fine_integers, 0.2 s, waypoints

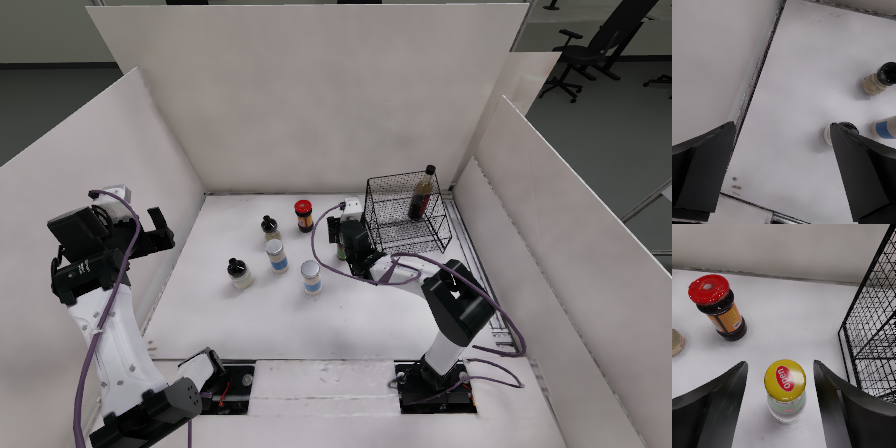R 422 -59 181, 96 17 -20, 17 -99 0, 63. L 258 426 338, 86 24 -46, 27 -96 0, 92. Camera -126 -36 850, 63 0 -77, -1 -100 -1
42243,-5913,18057,-23503,-1990,-19091,6298,25825,42640,33812,-25426,-3460,-15473,9180

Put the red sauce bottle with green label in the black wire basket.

42542,-6091,18103,-23516,-2166,-19092,6452,25848,42577,33815,-25380,-3527,-15507,9180
